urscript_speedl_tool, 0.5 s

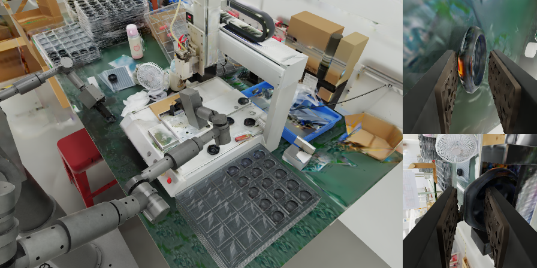R -92 771 888, -52 41 75, 27 91 -31, 19. L -486 976 1029, 61 70 -38, 59 -72 -37, 22. Camera 1007, 0 74 68, 100 0 0

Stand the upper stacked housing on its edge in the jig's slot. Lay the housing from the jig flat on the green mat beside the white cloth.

speedl(in_tool([-0.003, 0.004, -0.011, 0.00, 0.00, 0.01]), a=5) # right
rq_move(175) # right
speedl(in_tool([0.002, -0.008, -0.015, 0.00, 0.00, 0.00]), a=5) # left
rq_move(171) # left
